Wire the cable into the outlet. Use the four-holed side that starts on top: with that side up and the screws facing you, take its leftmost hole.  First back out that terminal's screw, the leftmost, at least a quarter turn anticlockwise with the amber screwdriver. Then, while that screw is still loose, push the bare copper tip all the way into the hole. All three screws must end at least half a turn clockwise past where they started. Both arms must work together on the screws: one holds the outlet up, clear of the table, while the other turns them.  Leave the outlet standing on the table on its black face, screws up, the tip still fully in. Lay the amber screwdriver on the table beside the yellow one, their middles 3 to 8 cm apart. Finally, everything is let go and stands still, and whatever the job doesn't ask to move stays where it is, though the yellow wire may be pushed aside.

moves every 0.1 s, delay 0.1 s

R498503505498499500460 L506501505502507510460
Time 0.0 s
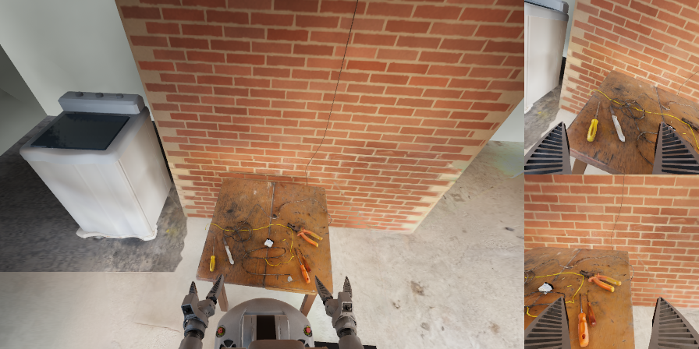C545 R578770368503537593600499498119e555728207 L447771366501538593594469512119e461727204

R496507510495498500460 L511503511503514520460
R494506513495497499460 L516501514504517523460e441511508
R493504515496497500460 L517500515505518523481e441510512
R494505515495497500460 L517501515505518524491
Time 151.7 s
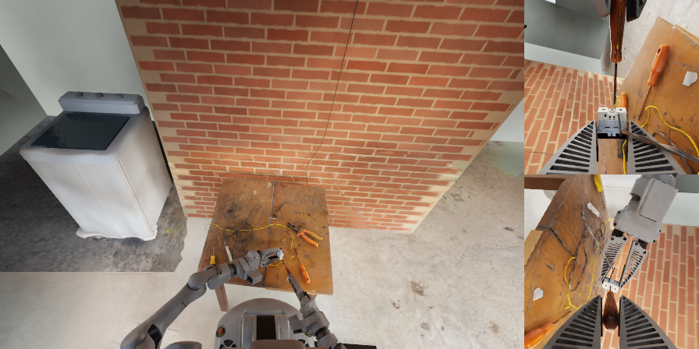C545 R536781373463519591477403511023e595737218 L526788405583529547485594469040e400738304

R497494501509495483490e495501499
R498495501509495481490e495501499
R498497500509496479490e494501498
R498499500509496479490e493501498
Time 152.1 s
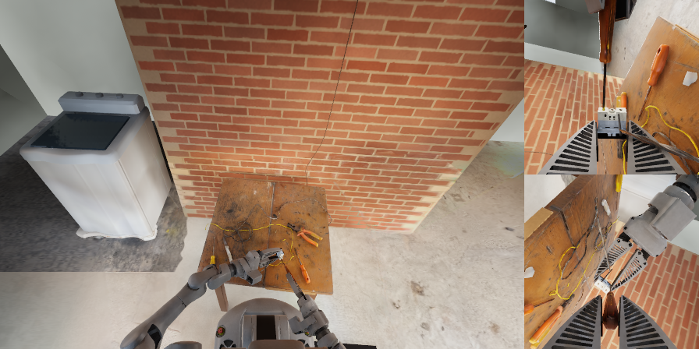C545 R535778373461516591452413495023e594738217 L526788405583529547485594469040e400738304

R497501499509495479490e493501498
R498504499509495478490e494501498
R501505500508496477490e494501498
R502506500508496477490e494501498
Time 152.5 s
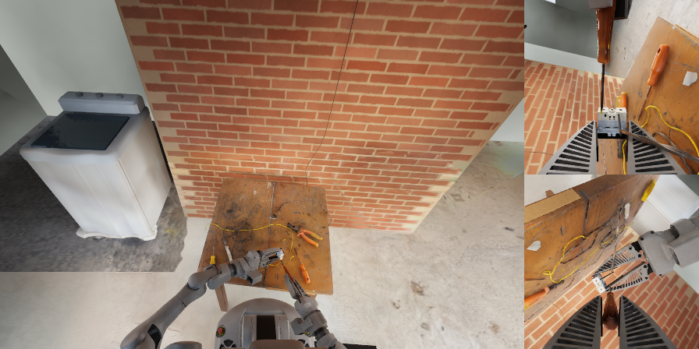C545 R534779373460516590427435480023e591738217 L526788405583529547485594469040e400738304

R504507500507496478490e494501498
R505508500506497479490e494501498
R505508501506497481490e494501499
R507508501506498482490e495501499
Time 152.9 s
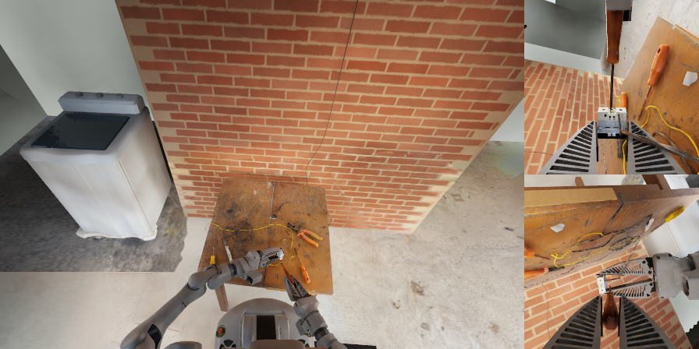C545 R534781372461519590412464469023e589739216 L526788405583529547485594469040e400738304

R507508501505498484490e496501499
R507506502503499486490e496501499
R507506502502499488490e497501499
R507504502502500492490e498501500
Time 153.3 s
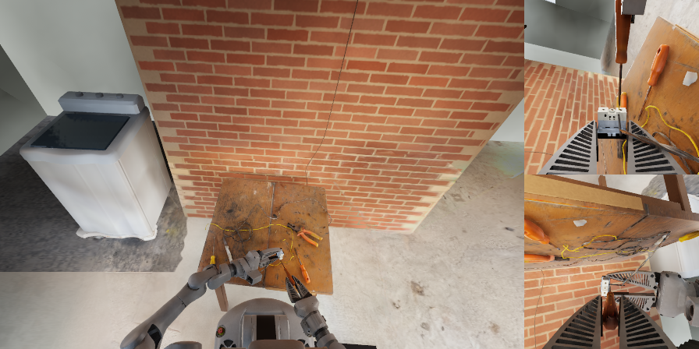C545 R536783373462521590408486464023e587739216 L526788405583529547485594469040e400738304

R505503501501500495490e498500500
R503502501e499500500
R503501501
R502500501
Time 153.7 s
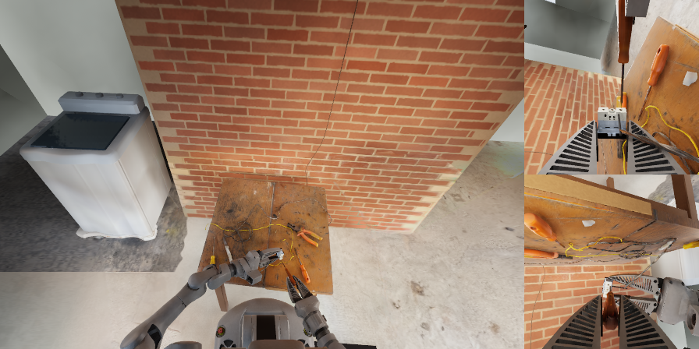C545 R537784373463522590407492464023e587739215 L526788405583529547485594469040e400738304

R502500501
R503501501
R503501501
hold
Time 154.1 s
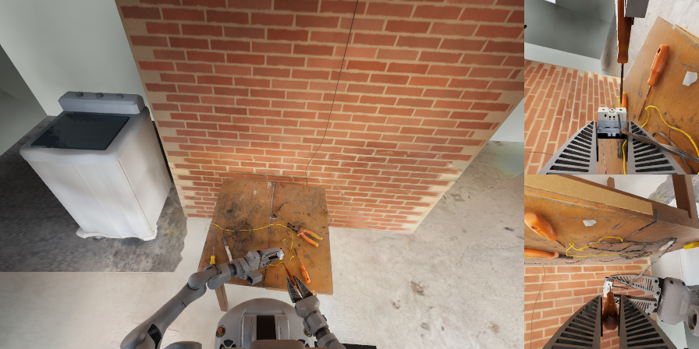C545 R537784373463522590407492464023e587739216 L526788405583529547485594469039e400738304

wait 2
L499499498
L499498497
L500499497
L500499498
